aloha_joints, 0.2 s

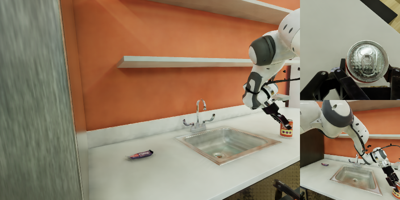R joints -30 52 -20 -81 -27 129 -76, 430 -605 64, -39 -45 -80, -76 65 1, 57. Camera -62 465 374, 92 -37 -12, -37 -93 -6
[-0.520, 0.915, -0.356, -1.409, -0.467, 2.258, -1.329, 0.69]

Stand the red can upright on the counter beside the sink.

[-0.527, 0.920, -0.352, -1.404, -0.463, 2.267, -1.332, 0.20]
